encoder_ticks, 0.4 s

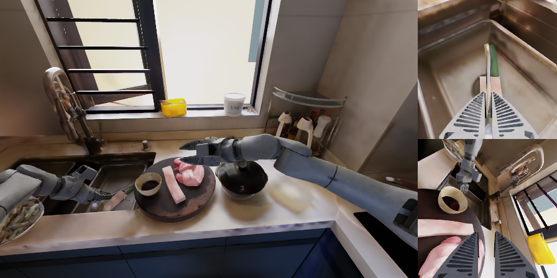R joints -10 -47 -55 -116 -3 -14 31, 575 118 167, 44 79 -42, 65 4 76, 34. L joints 36 51 6 -67 -6 30 -56, 575 493 -88, 49 -25 -83, -51 -86 -4, 11. Base. Camera 46 23 580, 84 -1 -54, 0 -100 1
1935,1514,1422,727,2017,1892,2403,34,2463,2634,2111,1291,1979,2395,1416,11,0,0,2048

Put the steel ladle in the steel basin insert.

1935,1514,1422,727,2017,1892,2403,35,2466,2633,2111,1286,1980,2393,1423,24,0,0,2048
